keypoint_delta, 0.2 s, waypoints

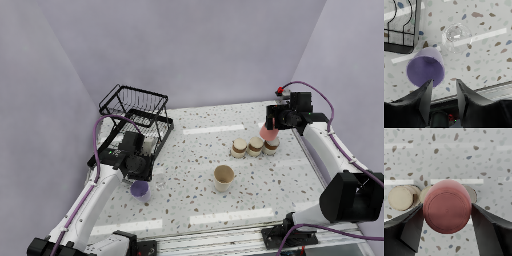R 342 651 544, -8 68 73, 100 1 10, 66. L -201 693 322, 9 92 38, 99 -3 -16, 34. Camera 873, -2 78 63, 100 3 0

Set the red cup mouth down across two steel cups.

R501516500540502503460501495 L497516491490503495499501493
